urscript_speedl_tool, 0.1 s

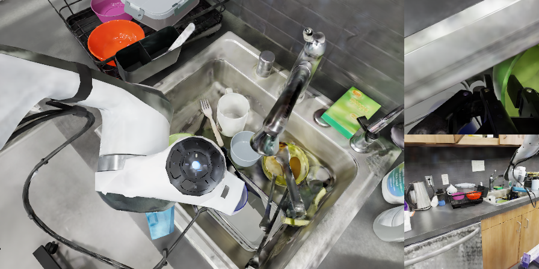R -29 617 174, -7 98 20, -33 -21 92, 24. Camera 560, 0 89 45, 100 0 0

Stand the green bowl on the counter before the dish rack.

speedl(in_tool([0.002, 0.005, 0.005, 0.00, 0.00, 0.00]), a=5)
rq_move(255)
